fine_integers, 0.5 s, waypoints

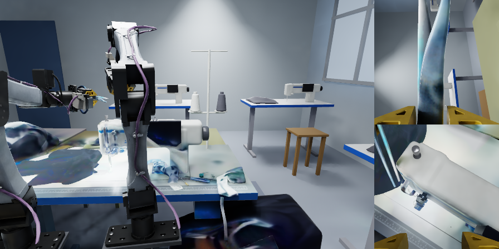R 314 -76 376, 59 25 -77, 44 -89 5, 33. L 394 42 341, 62 -78 -8, -4 7 -100, 16. Camera -526 -216 467, 96 -13 -26, -13 -99 0
31385,-7601,37571,-27691,-6735,-10208,3301,39388,4189,34082,-6542,19200,-17600,1640

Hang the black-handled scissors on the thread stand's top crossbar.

33904,-1936,39439,-25855,-9341,-11042,3184,40659,4681,36399,-3081,17923,-18810,132
